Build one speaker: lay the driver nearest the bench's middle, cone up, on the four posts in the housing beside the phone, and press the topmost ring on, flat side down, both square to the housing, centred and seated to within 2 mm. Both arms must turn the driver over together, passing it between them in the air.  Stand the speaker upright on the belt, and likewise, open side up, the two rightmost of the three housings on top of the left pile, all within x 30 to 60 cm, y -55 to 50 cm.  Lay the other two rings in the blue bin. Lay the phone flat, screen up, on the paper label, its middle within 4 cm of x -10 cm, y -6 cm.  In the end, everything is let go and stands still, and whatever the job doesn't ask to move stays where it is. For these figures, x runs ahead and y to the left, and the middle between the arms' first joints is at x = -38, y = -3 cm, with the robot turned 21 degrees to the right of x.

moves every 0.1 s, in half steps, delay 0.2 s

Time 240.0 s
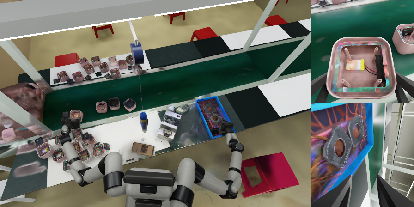C559 R628789387494542590496409542036e596747269 L351796397503550587600500497083e406759286

L510518527498488500490
L514518529498488500490
L514516529500488500490
L509510521500492500490
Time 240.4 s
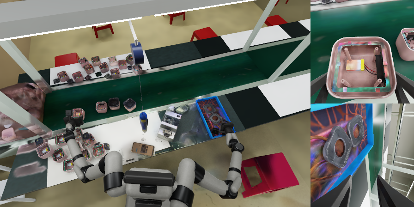C559 R628789387494542590496409542036e596747269 L353799402497550586600499504083e409760291

L513512519498494500490
L513514521496492500490
L518516527496490500490
L520518527496490500490
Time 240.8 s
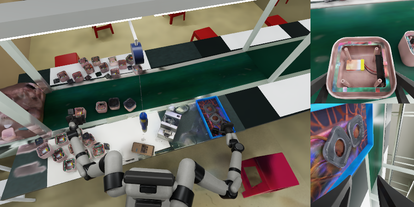C559 R628789387494542590496409542036e596747269 L354801405492551586599499510083e411760294

L518518527498488500490
L518518525498488500490
L520516525498492500490
L520514525496492500490
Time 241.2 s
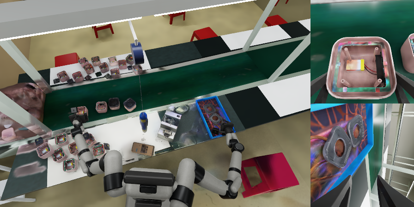C559 R628789387494542590496409542036e596747269 L357804409485553584598498518083e414760299

L518514525496490502490
L524514526496490502490
L526516526496492500490
L524518524496492500490
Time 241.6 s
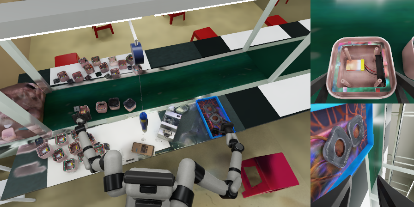C559 R628789387494542590496409542036e596747269 L360808413479555581597499526083e417760304

L517512521496492502490
L515516519
L511520517
L507516512
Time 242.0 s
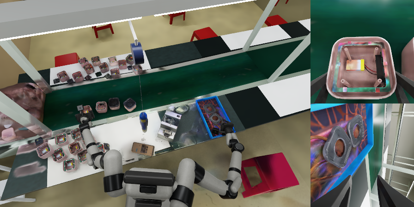C559 R628789387494542590496409542036e596747269 L362812415476558578595499531083e420758308

L507510510
L507506512
L507504512
L509506511
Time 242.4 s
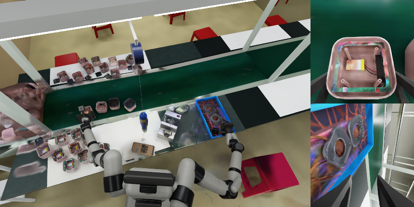C559 R628789387494542590496409542036e596747269 L362816416474558577595499532083e421756312

L509504509
L511502507
L512502505500502500514
L512504505500502500508
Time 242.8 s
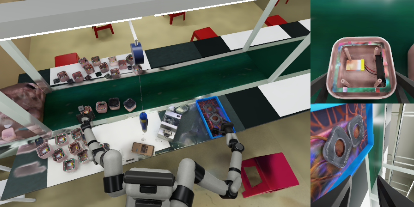C559 R628789387494542590496409542036e596747269 L361816417473557577595500533083e421755313

L511500507500502502506
L506504504
hold
hold
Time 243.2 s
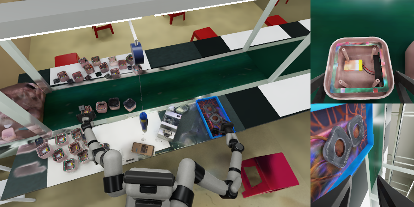C559 R628789387494542590496409542036e596747269 L363816417474557578595500532088e421755314

L502498500
L502496498
L502494496
L501502490
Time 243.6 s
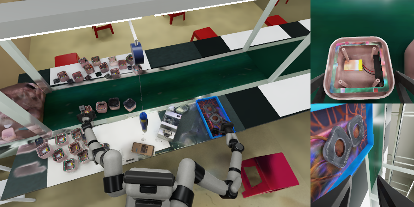C559 R628789387494542590496409542036e596747269 L363814419474556579595500531088e421755313

L499506482
L499502482
L497498480
L494496476
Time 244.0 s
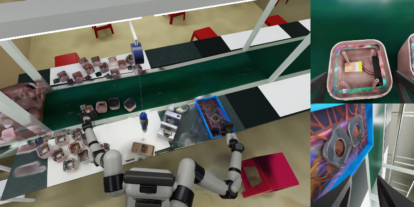C559 R628789387494542590496409542036e596747269 L365814418476556579596500529088e421758311

L494494474
L494492472
L494490468
L496488466
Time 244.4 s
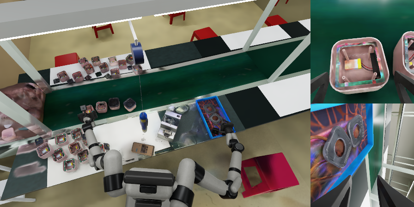C559 R628789387494542590496409542036e596747269 L367812416476556579596500529088e422762306

L496488466
L496492470
L496490472
L496486472
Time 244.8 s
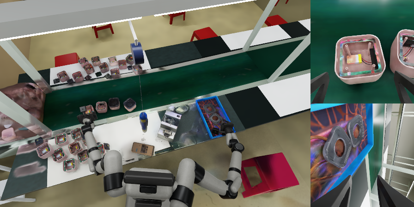C559 R628789387494542590496409542036e596747269 L368809411476556579596500529088e422766299

L496480472
L494480470
L494482472
L494482474
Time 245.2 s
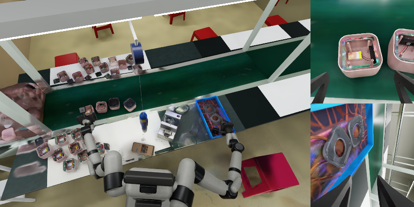C559 R628789387494542590496409542036e596747269 L369805408476556579596500529088e422768295

L496480476
L497476478
L495474478
L495476478
